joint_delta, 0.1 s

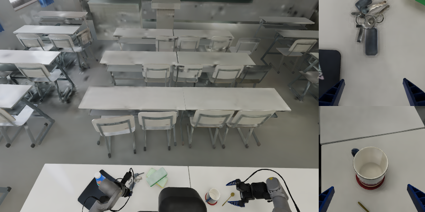R joints -17 -81 35 -54 39 -83 -33, 278 -432 174, 12 70 -71, 99 -17 0, 100. L joints 1 48 -5 -129 -136 -85 -95, 309 267 123, 30 -15 -94, -42 -91 1, 78. Camera -65 54 1361, 69 -1 -72, 1 -100 2

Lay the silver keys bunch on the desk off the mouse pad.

R500500500500500500500501 L510532545448545464478523
